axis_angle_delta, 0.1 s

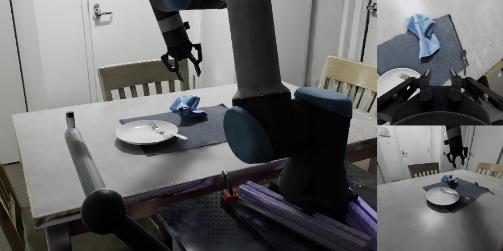R 564 33 186, -15 -30 -94, -48 -81 34, 47. Camera -596 600 504, 84 -41 -36, -44 -90 0

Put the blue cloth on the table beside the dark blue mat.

position: 5.3 1.1 -3.9; rotation: -0.63 0.56 0.54 5.5; gripper: 4.6
